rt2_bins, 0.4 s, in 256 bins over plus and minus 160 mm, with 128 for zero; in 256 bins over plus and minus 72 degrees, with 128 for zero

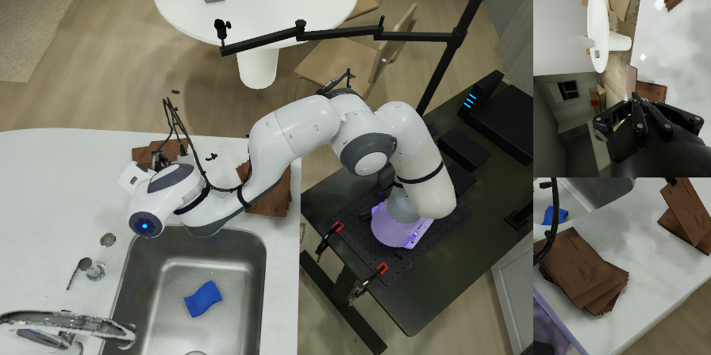R 544 -481 156, -40 -76 -52, 25 46 -85, 2. Camera 681 196 1039, -33 -44 -84, -81 59 1

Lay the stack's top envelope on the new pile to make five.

0 151 96 128 128 128 132 255
